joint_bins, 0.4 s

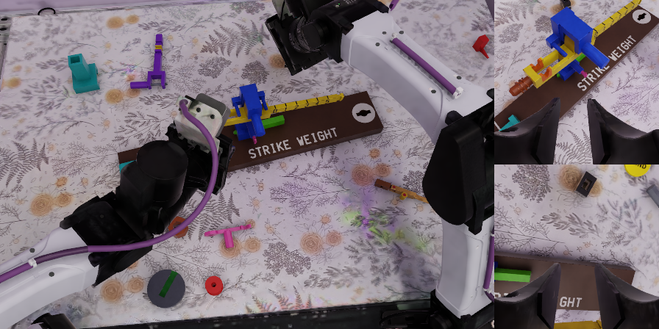R joints 26 118 107 -43 10 -4, 472 -113 141, 59 8 -80, 38 -91 19, 36. L joints -50 70 40 9 -15 -5, 283 42 183, 79 -52 -32, -55 -84 0, 26. Camera -47 19 813, 42 -2 -91, -7 -100 -1

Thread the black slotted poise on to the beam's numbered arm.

132 132 100 175 152 160 109 128 128 128 128 128 128 80
